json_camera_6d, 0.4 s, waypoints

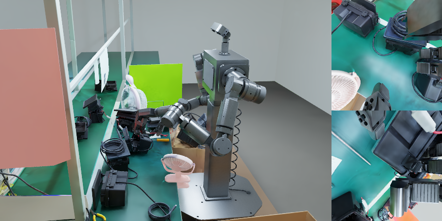R -140 132 1998, -44 85 30, 88 33 34, 69, tips -58 -52 145, -84 -142 146, -47 -137 137, -6 -90 64. L -87 119 1724, 9 99 10, -90 4 43, 80, tips -58 68 139, -74 155 130, -54 184 130, -11 105 33. Camera 906, 0 -94 -34
{"right": {"position": [-0.140, 0.132, 1.998], "rotation": [-0.186, -0.413, 0.892, 0.880, 0.335, 0.338], "gripper": 0.069, "thumb": [-0.058, -0.052, 0.145], "index": [-0.084, -0.142, 0.146], "middle": [-0.047, -0.137, 0.137], "ring": [-0.006, -0.090, 0.064]}, "left": {"position": [-0.087, 0.119, 1.724], "rotation": [-0.420, 0.133, -0.898, -0.903, 0.039, 0.428], "gripper": 0.080, "thumb": [-0.058, 0.068, 0.139], "index": [-0.074, 0.155, 0.130], "middle": [-0.054, 0.184, 0.130], "ring": [-0.011, 0.105, 0.033]}}

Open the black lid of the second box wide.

{"right": {"position": [-0.109, 0.135, 2.004], "rotation": [-0.050, -0.405, 0.913, 0.789, 0.544, 0.285], "gripper": 0.019, "thumb": [-0.059, -0.051, 0.145], "index": [-0.084, -0.142, 0.146], "middle": [-0.047, -0.137, 0.137], "ring": [-0.006, -0.090, 0.064]}, "left": {"position": [-0.113, 0.095, 1.773], "rotation": [-0.349, 0.140, -0.927, -0.936, -0.009, 0.351], "gripper": 0.097, "thumb": [-0.059, 0.062, 0.141], "index": [-0.078, 0.164, 0.130], "middle": [-0.058, 0.193, 0.128], "ring": [-0.011, 0.105, 0.032]}}
